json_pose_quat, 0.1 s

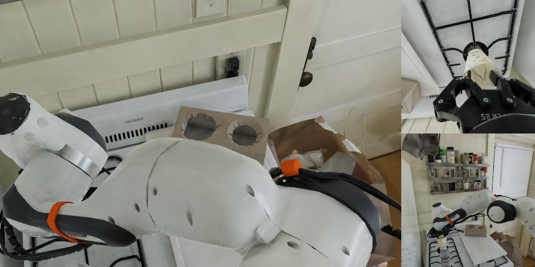R 760 207 126, 21 -14 -97, 52 86 -1, 51. Camera 196 260 931, 50 -35 -79, -57 -82 0
{"arm": {"position": [0.760, 0.207, 0.126], "rotation": [0.121, 0.265, 0.956, -0.038], "gripper": 0.051}}

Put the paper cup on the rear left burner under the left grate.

{"arm": {"position": [0.769, 0.208, 0.115], "rotation": [0.132, 0.268, 0.954, -0.033]}}
